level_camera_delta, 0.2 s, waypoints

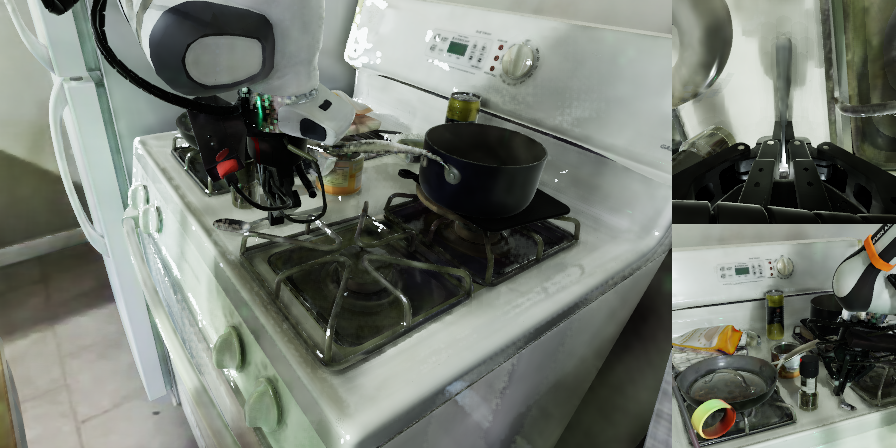R -70 325 531, -5 97 22, 38 23 -89, 6. Camera 342, 3 53 85, 100 -5 0

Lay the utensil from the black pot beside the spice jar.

R499498498500500499494
